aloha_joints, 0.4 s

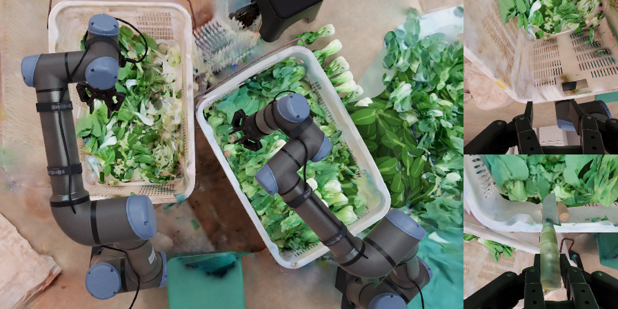R joints -38 -134 -37 -92 115 106, 518 137 497, -26 36 -90, -80 -59 0, 25. L joints -76 -123 -48 -137 103 17, 534 551 506, -65 6 -76, -13 -99 3, 47. Camera 443 310 1896, 1 -12 -99, 13 -98 12
[-1.319, -2.149, -0.844, -2.399, 1.799, 0.294, 0.54, -0.666, -2.338, -0.644, -1.598, 2.015, 1.849, 0.28]

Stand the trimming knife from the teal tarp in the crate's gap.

[-1.319, -2.149, -0.844, -2.399, 1.799, 0.294, 0.54, -0.692, -2.332, -0.830, -1.375, 2.198, 1.852, 0.00]
